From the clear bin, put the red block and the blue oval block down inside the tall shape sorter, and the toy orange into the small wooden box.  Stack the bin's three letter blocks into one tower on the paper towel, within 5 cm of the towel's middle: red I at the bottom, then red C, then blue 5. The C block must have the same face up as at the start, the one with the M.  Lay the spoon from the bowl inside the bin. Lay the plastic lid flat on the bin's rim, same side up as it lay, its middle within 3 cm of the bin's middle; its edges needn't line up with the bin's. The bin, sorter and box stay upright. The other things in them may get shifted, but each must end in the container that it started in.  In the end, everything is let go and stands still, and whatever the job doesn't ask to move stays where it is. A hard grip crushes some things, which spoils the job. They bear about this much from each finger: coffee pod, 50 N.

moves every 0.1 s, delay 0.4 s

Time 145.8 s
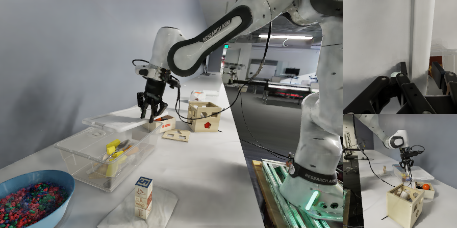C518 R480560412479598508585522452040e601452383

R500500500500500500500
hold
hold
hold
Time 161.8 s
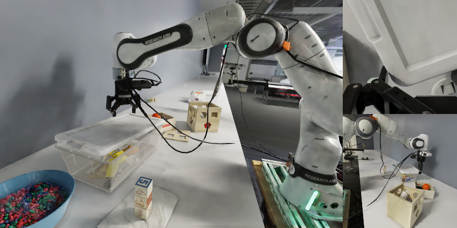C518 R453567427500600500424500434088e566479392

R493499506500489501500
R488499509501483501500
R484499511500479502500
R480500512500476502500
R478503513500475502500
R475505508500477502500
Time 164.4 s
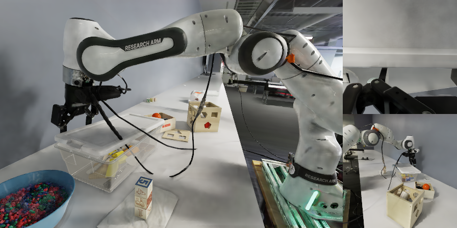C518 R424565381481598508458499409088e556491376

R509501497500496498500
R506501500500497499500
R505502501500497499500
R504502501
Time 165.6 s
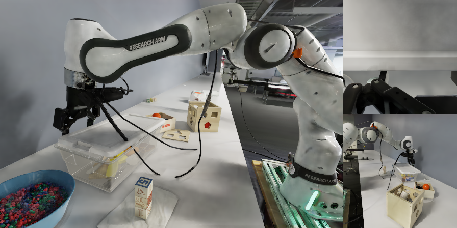C518 R427566378482598507463500407088e558488375

hold
hold
hold
R494496501500500501500
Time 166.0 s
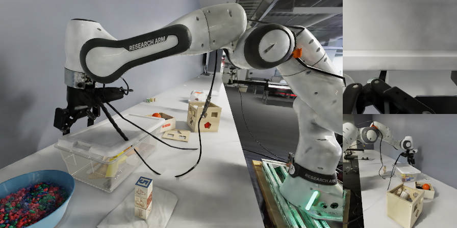C518 R428566378482598507463500407088e559487375

R488492504501500503500
R488478504502500506500
R489467504503500508500
R499456501504500507500
R510449499504501506500
R519452496504501504500
R525458494503501502500
R524471496503502500500
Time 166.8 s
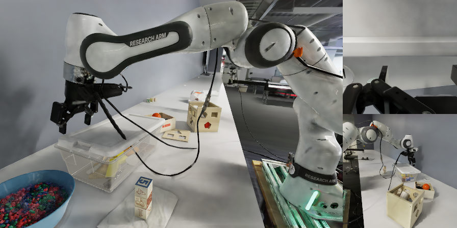C518 R424560379477597507463498407088e560486375

R522481498503502499500
R516492501503503499500
R511499502503503499500
R507502503503503499500
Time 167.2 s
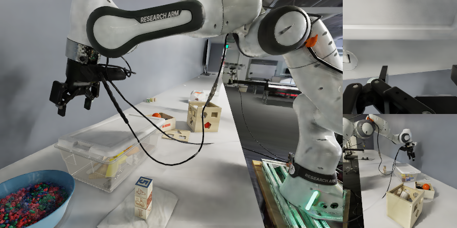C518 R427546377472596508465497406088e565478374

R504503504503503499500
R503502504503503500500
R502501504502503500500
R502500502
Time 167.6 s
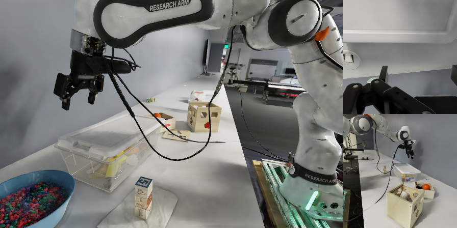C518 R431542376472596508465498406088e569473374

hold
hold
hold
hold
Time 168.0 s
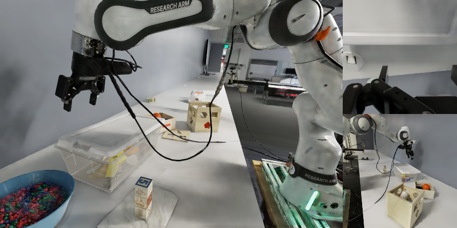C518 R432543376473596510464499407088e569473374

hold
hold
hold
hold
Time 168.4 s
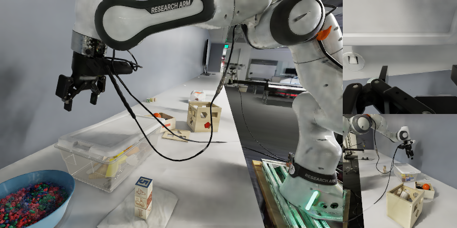C518 R432542376473596511462500407088e570472373

hold
hold
hold
hold
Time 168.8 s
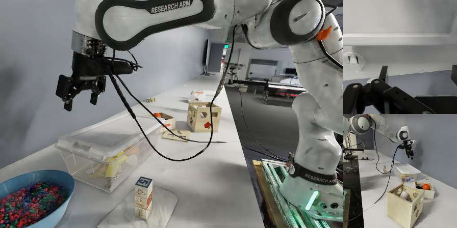C518 R432542377473596511462500407088e570472373

hold
hold
hold
hold
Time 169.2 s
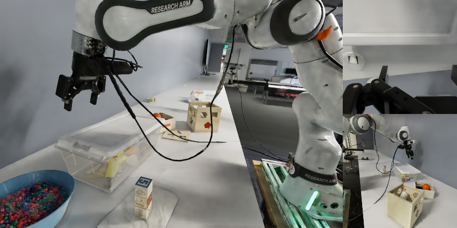C518 R432542377473596511462500407088e570472373

hold
hold
hold
hold
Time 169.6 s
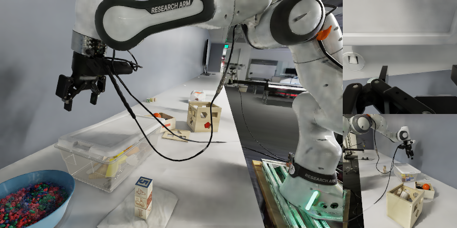C518 R432542377473596511462500407088e570472373

done
